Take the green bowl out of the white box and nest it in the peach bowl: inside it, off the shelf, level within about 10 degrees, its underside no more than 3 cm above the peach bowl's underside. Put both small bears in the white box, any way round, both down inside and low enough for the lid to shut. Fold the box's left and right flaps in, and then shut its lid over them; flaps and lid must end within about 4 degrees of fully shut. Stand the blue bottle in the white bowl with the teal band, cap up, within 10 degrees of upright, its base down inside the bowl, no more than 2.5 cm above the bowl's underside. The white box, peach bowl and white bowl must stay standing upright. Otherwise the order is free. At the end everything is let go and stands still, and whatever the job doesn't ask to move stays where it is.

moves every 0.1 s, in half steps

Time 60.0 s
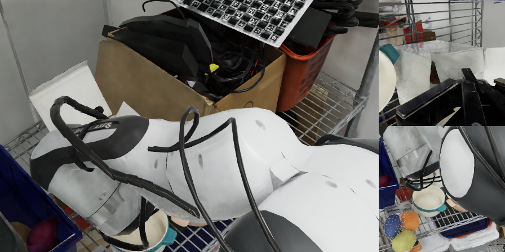C549 R453716420454575549451433556000e533608318

R532452537
R555476554
R584502575
R600520592
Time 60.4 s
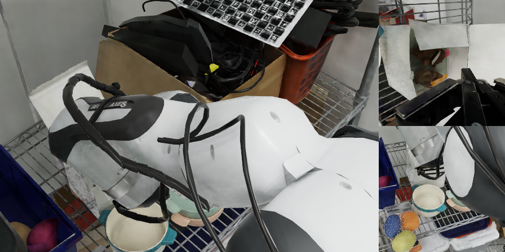C549 R462709429455574549452433557000e535604317

R605514601501496496500
R598504607503494495500
R578504602505494497500e535534547
R561512594505494497500e529542546
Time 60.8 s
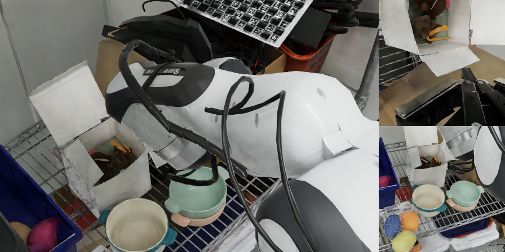C549 R481707443456575549452434558000e542605321

R538534575505494497500
R522554560504494499500
R495576538504496499500
R476590521504494499500
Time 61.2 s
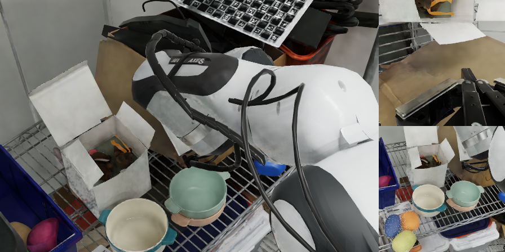C549 R488711450456576548451435558000e546608326

R463584510506494498500
R458572505508496498500
R453540496510498499500
R451512486510500499500
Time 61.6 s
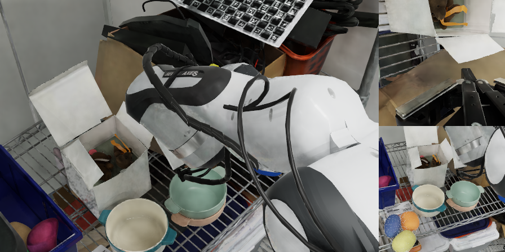C549 R483718447454576546450435558000e545612328

R451500478510500499500
R453496471508500498500
R453498469507500496500
R453498469507500494500
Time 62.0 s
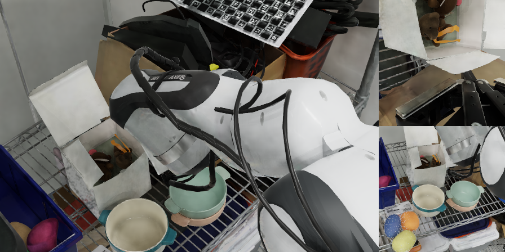C549 R476717444453575547451434556000e543612327

R448504466505502495500
R445512463505504495500
R464532472505504495500
R485550483505504495500
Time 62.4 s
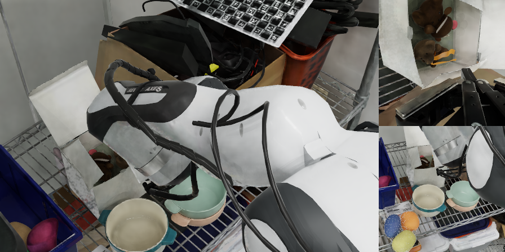C549 R468717439453575547450434556000e539612325

R501548496505504497500
R507542504505504497500
R504532507505502497500
R500524506505500497500
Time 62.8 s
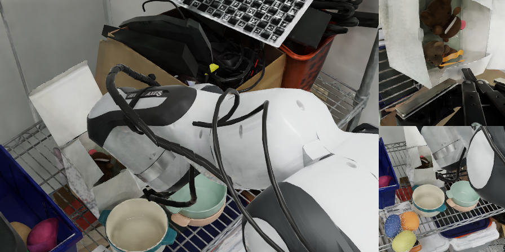C549 R470720439454575547451434557000e539613326

R495522505507500496500
R493522506507500496500
R493520506506500498500
R494516508
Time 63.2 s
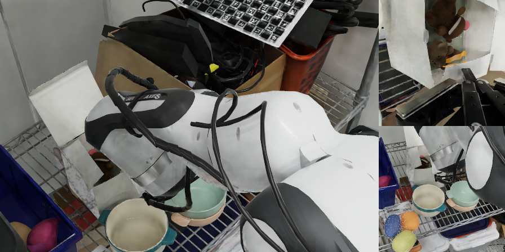C549 R469722438455575548450434556000e539614326

R496508509
R498500509
R500496506
R499494502
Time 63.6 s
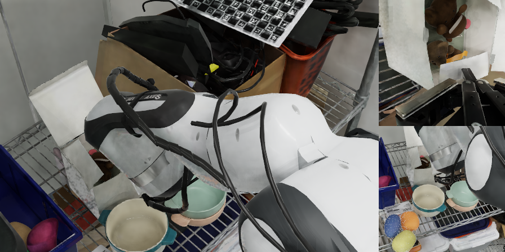C549 R469723440455574549450433555000e539616327

R499496498
R499498496
R501500496
R501500496
R501500496
R501500496
R501500496
R501500496
R501500496
R502482493
R503464489
R497446482
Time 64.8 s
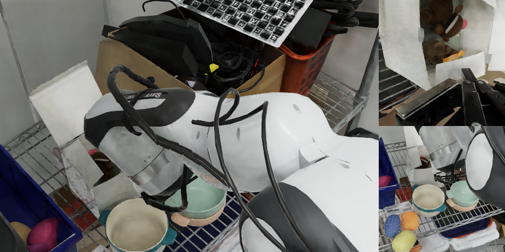C549 R469721440454574550450433555000e539615327

R492434475
R470448454
R448470435496502499500
R433490416495502497500
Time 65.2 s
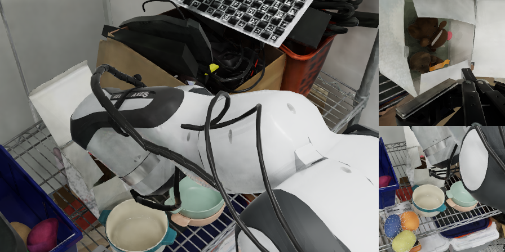C549 R463714435453573550450432554000e536611323

R427502411495504497500
R436496420497506497500
R445486430499506498500
R460488448499506498500
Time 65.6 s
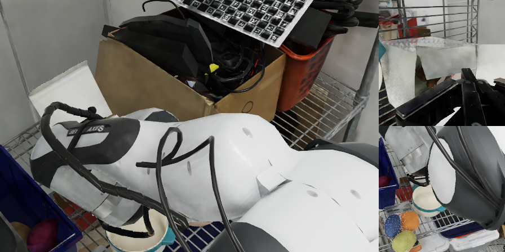C549 R450716423454574549450433555000e529610317

R469494461
R491518482
R508540498
R516546506
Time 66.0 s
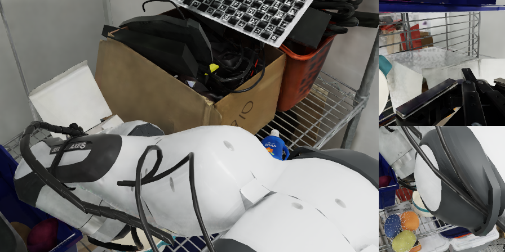C549 R448718419455575549450434556000e527610315

R517544508
R510530508
R503512510
R496502509
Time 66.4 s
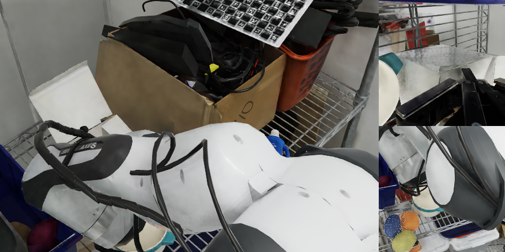C549 R450723419456575549450434557000e529613318

R494500510
R494500510
R494500510
R496500509
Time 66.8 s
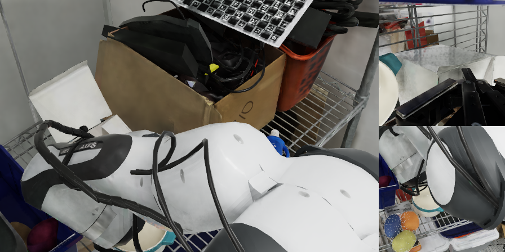C549 R450722419456575549451434557000e529613318

R496500509
R498502507
hold
hold
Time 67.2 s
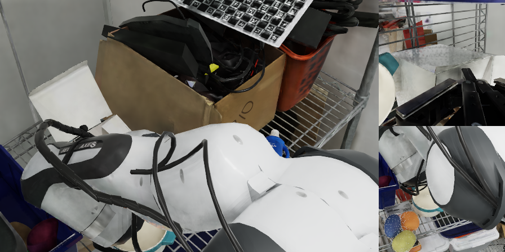C549 R449723420456575550451433556000e528614319

hold
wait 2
R506480492
R513460486
R524434481499496496500
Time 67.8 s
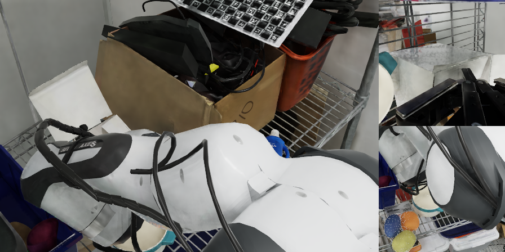C549 R449721421456574550451433556000e528613318

R537414476496494493500
R567422472490488486514
R593436468483482482507
R622458468477478475511
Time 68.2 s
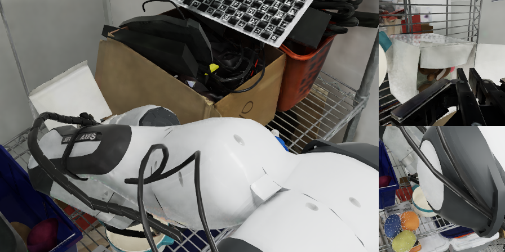C549 R455712422457577548443436552010e529605312

R641476470473474468500
R649480468472474464514
R648476464472472464509
R643474461472472464519
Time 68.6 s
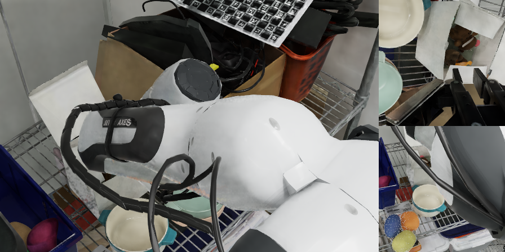C549 R475709423466587534425452546024e534597309

R642476459472472464512
R645480462472472464526
R648486464474472463517
R652492465474472463534
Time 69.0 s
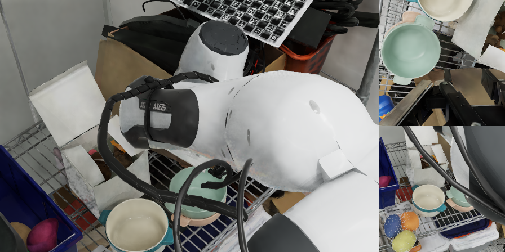C549 R494708423479595521412472538049e539593308

R653496469474470463525
R643496471475472467529
R632494476477474469520
R604490477481480476516
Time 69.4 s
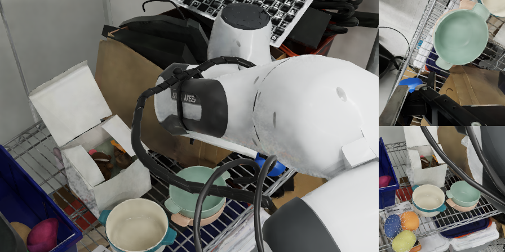C549 R514709421492599510404490526082e542593310

R583488478484486479507
R553488480488492487506
R534488481489496490500
R522488482492500494500
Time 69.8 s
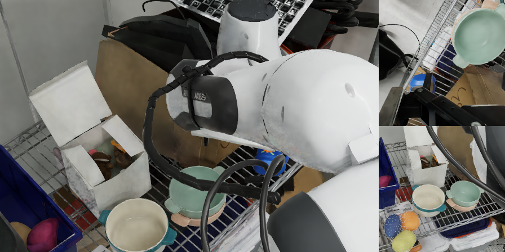C549 R520709421498600507402496521089e543593310

R518488483493500496500
R518490483493502496500
R518490483493502496500
R517488487495502497500
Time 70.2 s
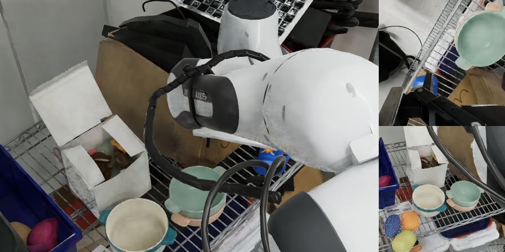C549 R521709420499600505402498520089e543592310

R510488491
R504490491
R498494492
R498498492
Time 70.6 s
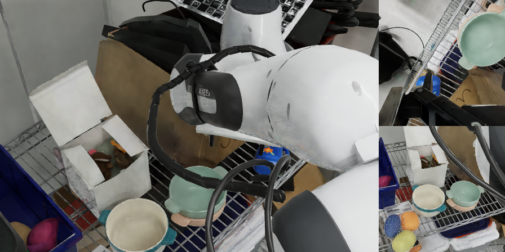C549 R522707419499600504402498520089e544592310

R498502494
R500504494
R501504496
hold
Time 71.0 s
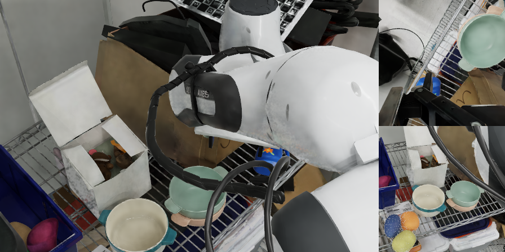C549 R522708418499600504402499521089e544592309

hold
hold
hold
hold
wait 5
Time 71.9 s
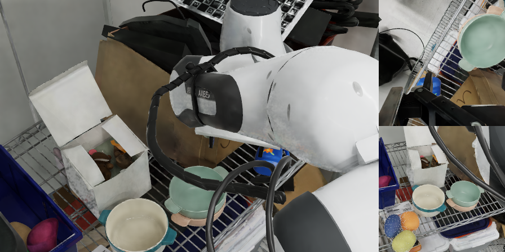C549 R522708418499600504402498521089e544591309

hold
hold
R507506504498502501500e498506507
R529522515496506499500e489522520
R558546532492512500500e477546537
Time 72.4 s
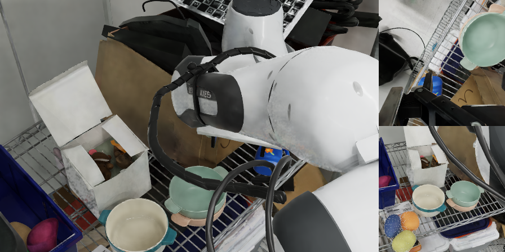C549 R525708419500600504403499523089e543592310

R588572552488518501500e464576559
R607590569486516502500e450608577
R612598589490512501500e440638588
R601594602494504500500e436662589
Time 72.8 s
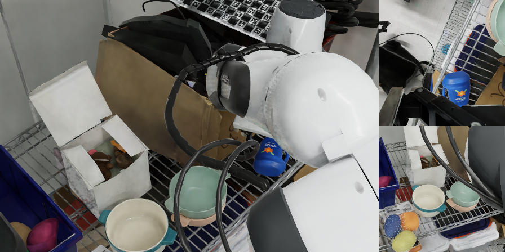C549 R543718426498600500406498535089e539602317

R578586610499496498500e439676584
R549576609503484497500e444682572
R519568605505476495500e453678560
R493564591505468495500e465666548
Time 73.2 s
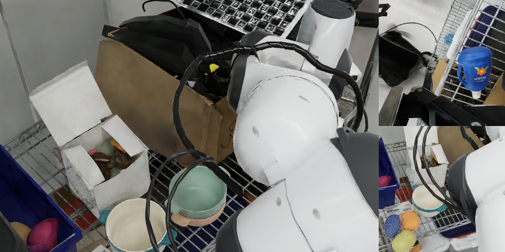C549 R555725439498600503406497535089e533620325

R475558573503468495500e475644538
R467552550501470496500e486612526
R470542528497478497500e494580518
R475534515496482499500
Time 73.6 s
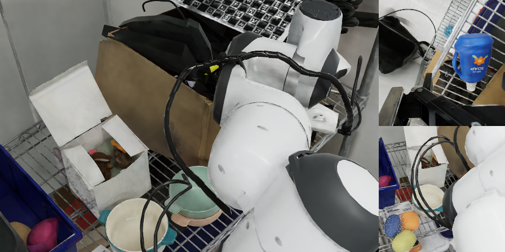C549 R554729446501600506404499526089e529633328

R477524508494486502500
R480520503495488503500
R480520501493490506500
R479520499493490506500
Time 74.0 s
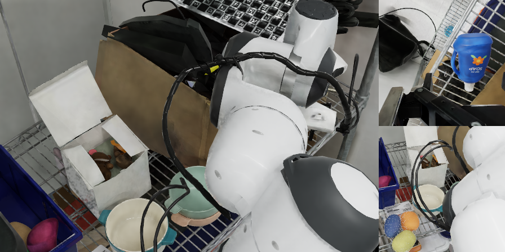C549 R553730447501600505403499524089e529635329

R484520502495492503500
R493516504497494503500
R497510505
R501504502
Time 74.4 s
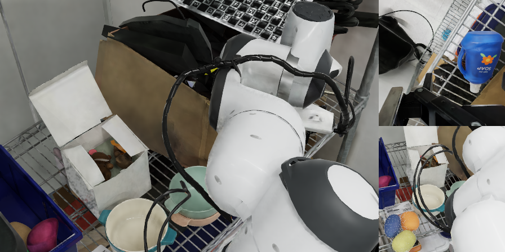C549 R551733447499600503402499521089e530638330

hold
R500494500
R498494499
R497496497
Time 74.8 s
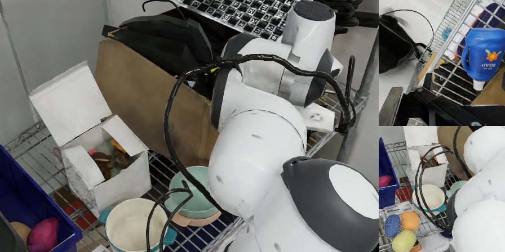C549 R551733447499600504402499520089e530638330

R497496497
R497498497
R497498497
R497498497
R497498497
R481508490502502499500
R465518486504504501500
R444530475506504500500
R432538468508506500500
R432546468512508497500
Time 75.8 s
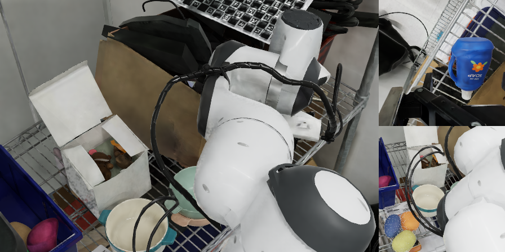C549 R543736444497600504402497521089e526638327

R438550469511508495500
R466558482509506496500
R491566496507506496500
R513572511507506496500
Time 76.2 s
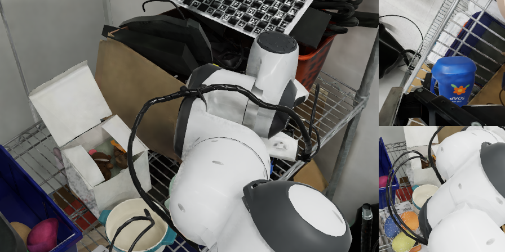C549 R535743440497600506402496522089e521640323

R526574520507506496500
R523570523507504496500
R513564526507502496500
R508554523507502496500
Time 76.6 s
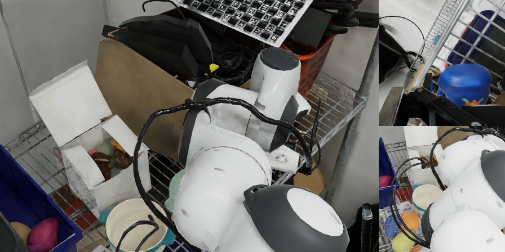C549 R537751440498600506403496523089e522644325

R505548517507500496500
R506536517507502496500
R506526517507502496500
R507518519507502496460
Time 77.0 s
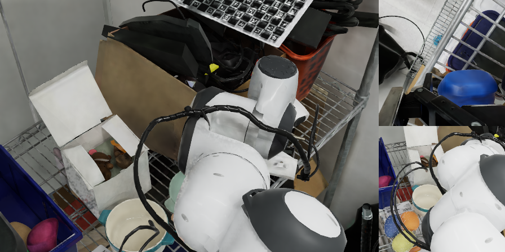C549 R537755439498600506403497523087e522646325

R507512519507502496460
R507512519505502497460
R507512519505502497460
R506512515505502497460
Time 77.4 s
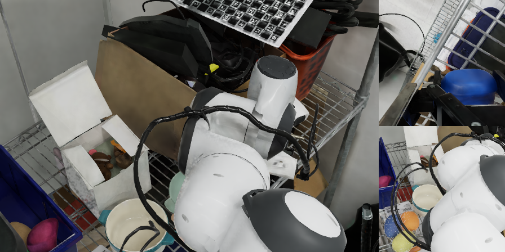C549 R537755441499600508403497523069e522647325

R505512511503500497460
R503512505502500499460
R502512499
R503512497
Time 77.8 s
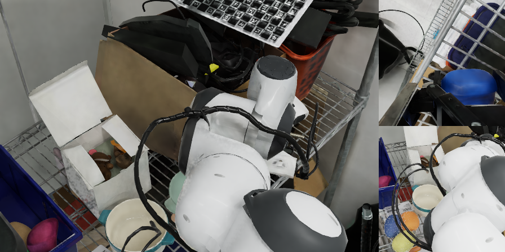C549 R537755442499600509403497524068e522647325

R503512497
R503512495
R503512495
R503512495
R503512495
R503512495
R503512495
R503512495
R503512495
R503512495
R503512495
R503512495
R503512495
R503512495
R503512495
R504498491
R505486486
R508472483498496499490
R513456480498492501490
R523454476500482500490
R532450473500474500490
R532452471501468502490
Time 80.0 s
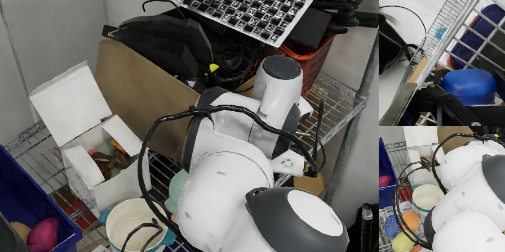C549 R541754442500600510401498517068e523646326

R529454470499466502490
R521454476499470504490
R512454482500476506490
R505458486500484506490
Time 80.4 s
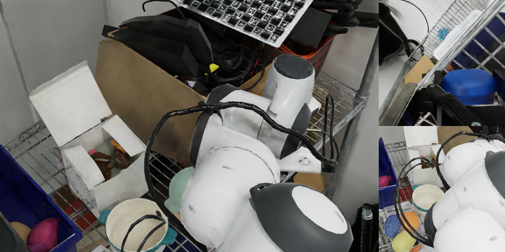C549 R545753441500600509400499504068e523644326

R499460488500488506490
R495464487500492506490
R492464486500494506490
R492466486500496506490
